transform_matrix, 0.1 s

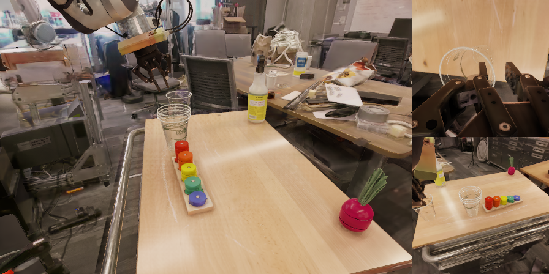R 678 314 151, 26 -23 -94, -76 55 -34, 28. Camera 208 -328 363, 64 61 -46, 68 -73 -1
matrix: -0.595 -0.760 0.260 0.678 -0.803 0.552 -0.225 0.314 0.028 -0.343 -0.939 0.151; gripper: 0.028

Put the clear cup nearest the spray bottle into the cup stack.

matrix: -0.491 -0.823 0.284 0.698 -0.871 0.463 -0.165 0.329 0.004 -0.328 -0.945 0.146; gripper: 0.027
